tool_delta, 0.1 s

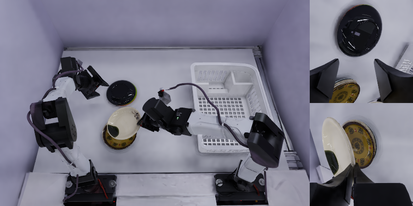R -58 820 380, -50 70 52, 77 63 -10, 5. L -250 857 571, 33 78 53, 70 -58 42, 62. Camera 968, 0 87 50, 100 0 0

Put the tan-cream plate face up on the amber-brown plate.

R486486520513497505495 L500498503500500500501
